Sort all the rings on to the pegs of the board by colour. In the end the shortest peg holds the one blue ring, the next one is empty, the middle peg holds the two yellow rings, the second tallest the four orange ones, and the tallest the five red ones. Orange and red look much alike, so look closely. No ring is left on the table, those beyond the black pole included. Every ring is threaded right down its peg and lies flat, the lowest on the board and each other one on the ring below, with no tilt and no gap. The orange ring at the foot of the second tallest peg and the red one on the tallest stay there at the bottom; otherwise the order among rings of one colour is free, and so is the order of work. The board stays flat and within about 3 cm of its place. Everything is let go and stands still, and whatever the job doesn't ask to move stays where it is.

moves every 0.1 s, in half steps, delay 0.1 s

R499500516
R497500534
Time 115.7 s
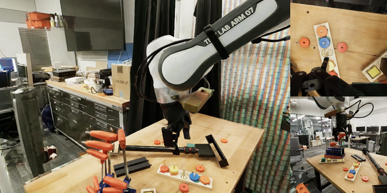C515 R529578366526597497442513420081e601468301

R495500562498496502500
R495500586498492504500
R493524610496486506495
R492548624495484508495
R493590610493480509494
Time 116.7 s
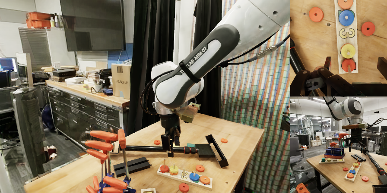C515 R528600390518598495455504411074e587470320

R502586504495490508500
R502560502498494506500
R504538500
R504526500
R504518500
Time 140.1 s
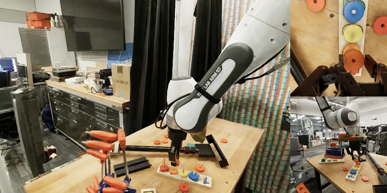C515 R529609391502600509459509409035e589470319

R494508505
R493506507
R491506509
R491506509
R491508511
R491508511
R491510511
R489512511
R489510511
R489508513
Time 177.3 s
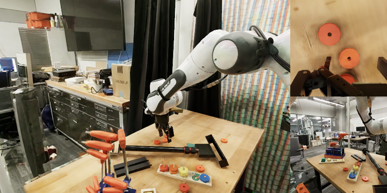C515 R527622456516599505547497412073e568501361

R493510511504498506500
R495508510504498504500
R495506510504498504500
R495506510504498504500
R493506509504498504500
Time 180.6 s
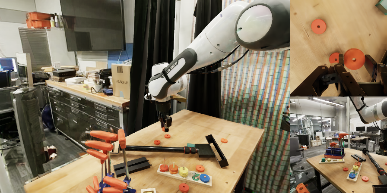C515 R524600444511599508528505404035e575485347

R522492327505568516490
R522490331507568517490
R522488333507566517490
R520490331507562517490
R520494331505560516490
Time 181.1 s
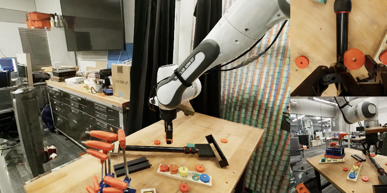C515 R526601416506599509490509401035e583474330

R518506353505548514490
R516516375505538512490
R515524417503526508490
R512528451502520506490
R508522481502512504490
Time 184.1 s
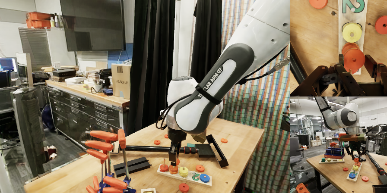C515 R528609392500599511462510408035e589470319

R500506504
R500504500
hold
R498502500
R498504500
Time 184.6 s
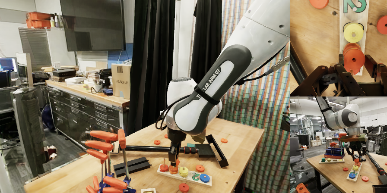C515 R528610392501599510462510408035e588470320

R498504500
R498504500
R498504502
R496502504
R496502504
R496502504
R496502504
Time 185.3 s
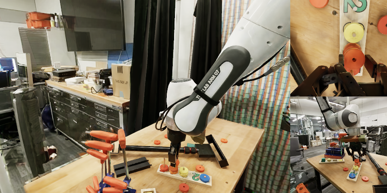C515 R528610393501599510462510408035e588470321

R498504504
R498504502
R498506502
R498508502
R500506502
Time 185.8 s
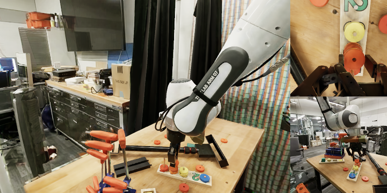C515 R528611393501599510462510408035e587471321

hold
hold
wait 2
R498500498492500499490
R498500496484498501490
R499504492478498498490
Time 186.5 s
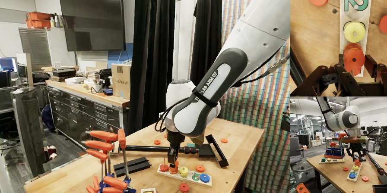C515 R527612393501600510462509408035e586471322

R501506490474498494490
R501512492479498488490
R503516492483498487490
R503518492487496489490
R505516492489496491490
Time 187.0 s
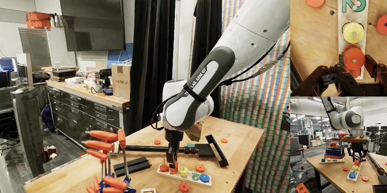C515 R527613393504600501462503408035e584472325

R505510492493496493490
R505504492492496495490
R505500492494496496490
R505500490494496496490
R505500490494496496514
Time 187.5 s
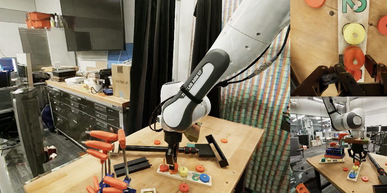C515 R527615393506600499462502408035e582473327

R505500490494498496509
R503498492496498498521
R500496494496498498516
R500482496498498500510
R500466500
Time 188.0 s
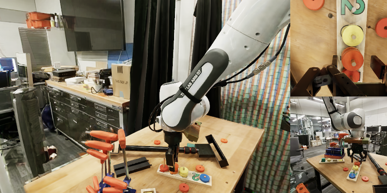C515 R528615392508600497463500407055e582473327

R504444502
R510424505500498502500
R534406521500496502500
R557394537502494502500
R595410564502494502507
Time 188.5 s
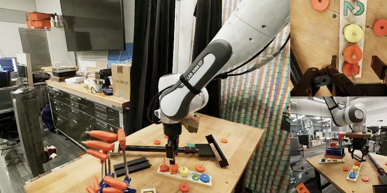C515 R529606394510599496465500406056e585472324

R624432582500492502507
R643460596500488500510
R648480602500486498500
R646492604500484498509
R640496606500482496506
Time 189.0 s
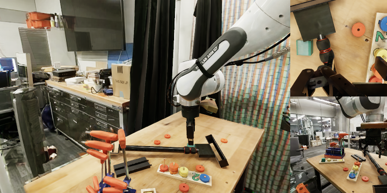C515 R552596411510599497471500404067e593470322

R638500608498482496506
R635502611498482496500
R635504613498482496500
R637504617498482496500
R637504617498482496500
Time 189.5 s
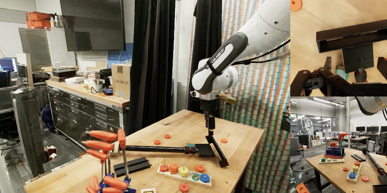C515 R579596430513599498481500402073e595472330

R637504619498484496500
R637512619498486498500
R633522619498488498500
R603568597500490500500
R570612574500492502500
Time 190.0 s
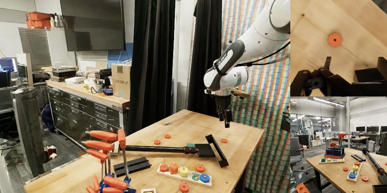C515 R606597450516599499491500400073e595478344

R527630542
R500632526
R487602517
R483572515506500504500
R489544515508502505500
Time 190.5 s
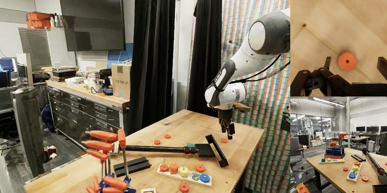C515 R612618454518598496494497400073e594488357

R493526515508502505500
R495516514508502505500
R495512514508504505500
R495508514508504505500
R495506514508504505500
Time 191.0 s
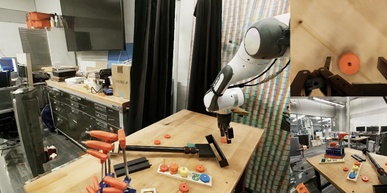C515 R612623454518598496495497400073e593490360

R495504514508504505500
R495504514508504505500
R495504510506502504500
R498504504
hold
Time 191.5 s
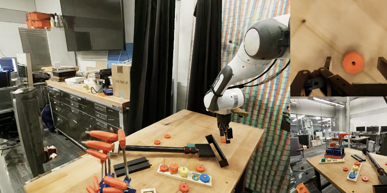C515 R611623456516599498494499400073e593490361

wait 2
R498498496
R498498496
R500498496
R500498496
R500498496
R500498496
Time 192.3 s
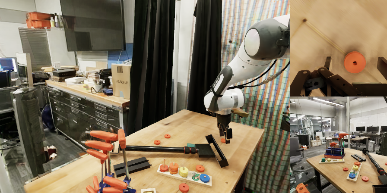C515 R611624456516599499494500400073e594491361

R494498496500500500480
R488498497500500500480
R488498497500500500460
R490498497500502500460
R494496498500502500460
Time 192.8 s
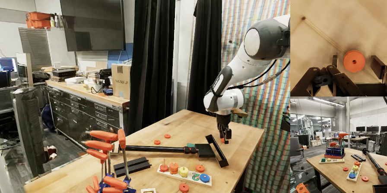C515 R610624456516599499494500400050e593491361

R496496498500502500460
R496498496500502500463
R496498496500502500465
R496488496500502500465
R496478496500502500465
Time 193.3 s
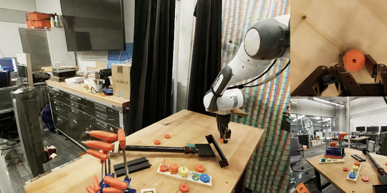C515 R610624456515599499494500400035e594490360

R498460498
R502446500
R506426500
R510410501
R503384492
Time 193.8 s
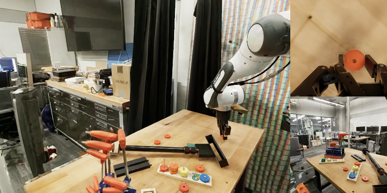C515 R609617457514599501494502400035e594488357

R495362486496502498490
R452380452498506498490
R414406421500508498490
R382446392502512500490
R368476371502516500490
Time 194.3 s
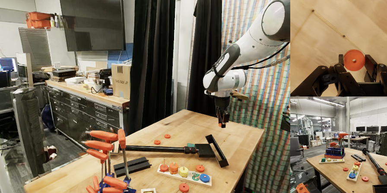C515 R601598453512599501491502400035e595479346

R369488365504518502490
R372490369508520503490
R376490374512520505490
R376488378514522505490
R375488379514522505490
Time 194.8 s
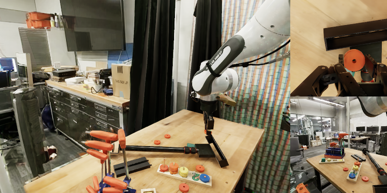C515 R573598430508600501482502402035e594472330

R375486381514522505490
R375486385514522505490
R375486387514520505490
R374494391514518505490
R374502393512518505490
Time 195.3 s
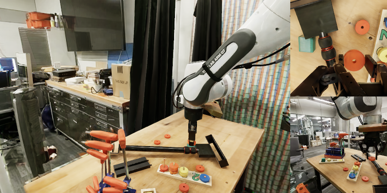C515 R547598407503600505470506405035e595469318

R397520413510514505490
R419538435508512503490
R454544468508510501490
R479548492506508500490
R489542509504506498490
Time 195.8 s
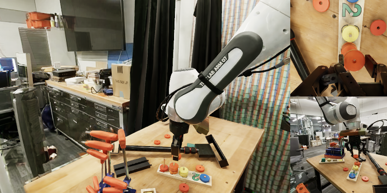C515 R529603390501600509464509407035e593469314

R493534513
R493524517
R493516517
R495508518
R495504518
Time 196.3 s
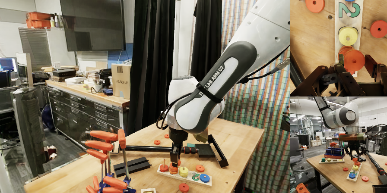C515 R529608389501600509463509407035e590469317

R495502518
R495500518
R495500518
R495500518
R495500516
R495500516
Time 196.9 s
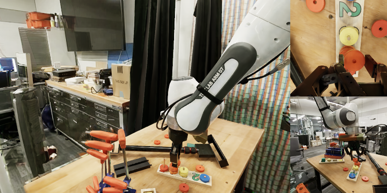C515 R529609390502599510463510408035e590469318

R497500512
R499500508
hold
hold
hold
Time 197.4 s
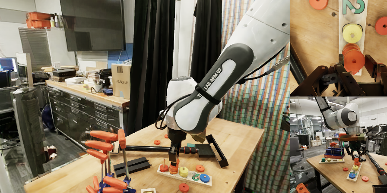C515 R528609392502599511462510408035e589470319

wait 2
R502502500
R502506504
R502508504
R502508504
R500508504
R498506502
R498506504
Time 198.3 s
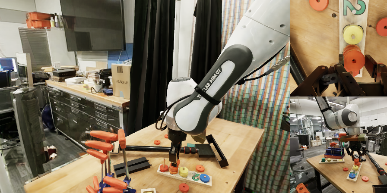C515 R529610392502599510462510408035e588470320

R496504504
R496504504
R496504506
R496504506
R496504506
R496504504
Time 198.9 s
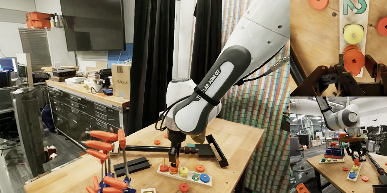C515 R528610392502599510462510408035e588470320

R496504504
R498506504
R498508502
R498508502
R500506502
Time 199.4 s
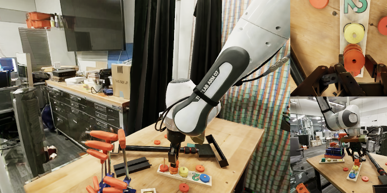C515 R528611392502599510462510408035e587471321

R500504502
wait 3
R498502500492500501490
R498502496484498503490
R498502494478498500490
R500502494476496496490
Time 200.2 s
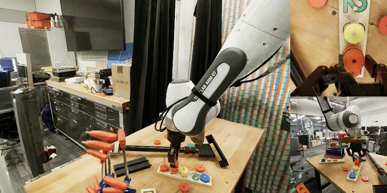C515 R528612393501600508461508408035e587471322

R501502492479496490490
R499502492483496487490
R499502492487496489490
R501502492489496491490
R501500490493496493490
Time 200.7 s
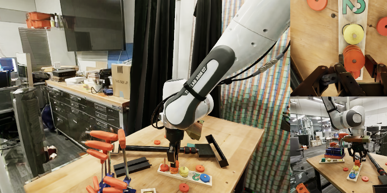C515 R528612393506600500461502408035e585472325

R501498490494496496490
R501498490494496496490
R501498488494496498490
R501498488494496498490
R499498490496496498490
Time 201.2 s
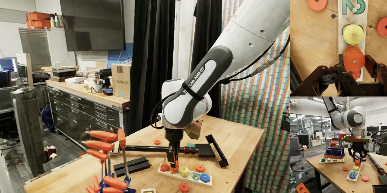C515 R529613393507600498461501408035e584472326

R499498490496496498514
R497498492498498500509
R498496496498498500521
R498496498500500502516
R498484500500494500511
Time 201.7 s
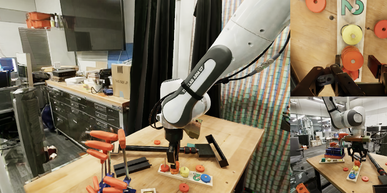C515 R529613392509600497463500407050e584472326

R498474498500488500500
R500460496500478500500
R503450492502470500500
R507438483502452500508
R512432475504438498508
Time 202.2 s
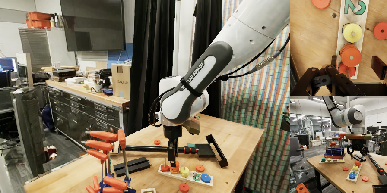C515 R528609392510599497474499403057e585472324

R520438457504420498513
R527446442506408496507
R534466429506400496508
R537480421506396496500
R538504423506394498500
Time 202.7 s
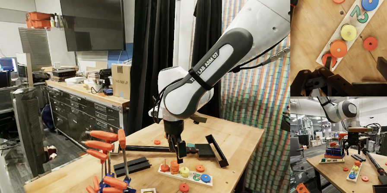C515 R529601385512599502527499404073e591469315

R534520429506394500500
R529550444506398502500
R524572456508402503500
R516586473506430504500
R509594485504456504500
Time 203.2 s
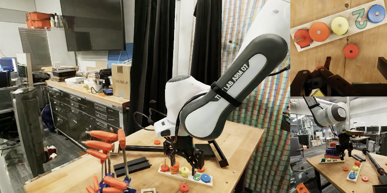C515 R533607374512599511580497439074e595468309

R502584494504478504500
R498572502502488506500
R496554504502498506500
R496538506501502508500
R495524508503504508500
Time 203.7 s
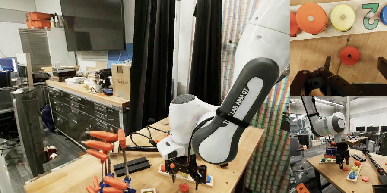C515 R535621372511599512588496453074e588470317

R493516509503504508500
R493508509505506506500
R493504507505506506500
R491502507503506508500
R491502507503506508500
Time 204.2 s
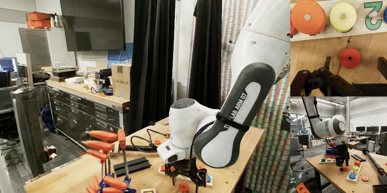C515 R535623372511599513589496454074e586470319

R491502507503506508500
R496502506502504506500
hold
hold
hold
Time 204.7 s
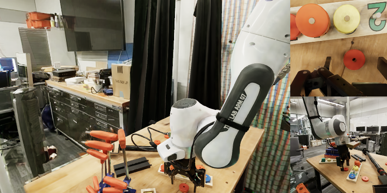C515 R534623373508599513588499452074e586470320

R502500496
R502500494
R502500496
R502498496
hold
hold
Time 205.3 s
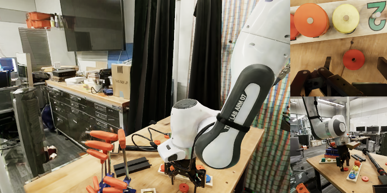C515 R534624373508599513588500452074e586471320

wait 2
R500496498502500500460
R498496498502500500460
R498496498502500500460
R498498498500500500460
R498498498500500500460
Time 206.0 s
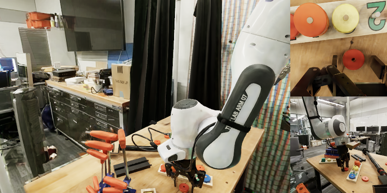C515 R534623373508599514588500452050e586470320

R500498498500500500460
R500490498500500500463
R500482498500500500465
R498468498500500500465
R500456496498500498465
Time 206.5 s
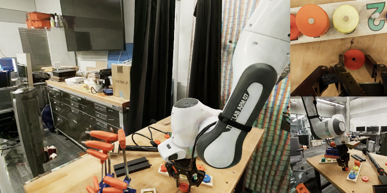C515 R534622373507599515587501452035e587470318

R502438494498502498490
R504424494
R502412500498524502490
R500406504498544506490
R491414517497568510490
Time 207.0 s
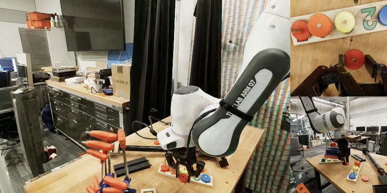C515 R533611374506599515583503445035e594468311

R480426528497584512490
R469446540497596512490
R464464549495602512490
R461484555495604512490
R457498561493604513490
